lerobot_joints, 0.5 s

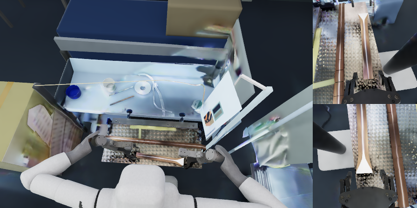R joints 37 91 -61 -128 32 23 47, 252 -201 62, 4 50 -87, 100 -6 1, 71. L joints -69 78 94 -121 -44 11 -46, 272 108 76, -6 -75 -66, -100 7 1, 54. Camera 36 -34 1229, 46 3 -89, 7 -100 1
{"right_j1.pos": 36.7, "right_j2.pos": 91.5, "right_j3.pos": -60.9, "right_j4.pos": -128.3, "right_j5.pos": 31.8, "right_j6.pos": 23.4, "right_j7.pos": 47.3, "right_grip.pos": 99, "left_j1.pos": -68.8, "left_j2.pos": 77.9, "left_j3.pos": 94.0, "left_j4.pos": -120.6, "left_j5.pos": -43.7, "left_j6.pos": 10.8, "left_j7.pos": -46.4, "left_grip.pos": 74}

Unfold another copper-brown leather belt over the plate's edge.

{"right_j1.pos": 34.1, "right_j2.pos": 88.2, "right_j3.pos": -63.5, "right_j4.pos": -126.8, "right_j5.pos": 29.3, "right_j6.pos": 22.9, "right_j7.pos": 43.8, "right_grip.pos": 100, "left_j1.pos": -68.8, "left_j2.pos": 77.9, "left_j3.pos": 94.0, "left_j4.pos": -120.6, "left_j5.pos": -43.7, "left_j6.pos": 10.8, "left_j7.pos": -46.4, "left_grip.pos": 73}
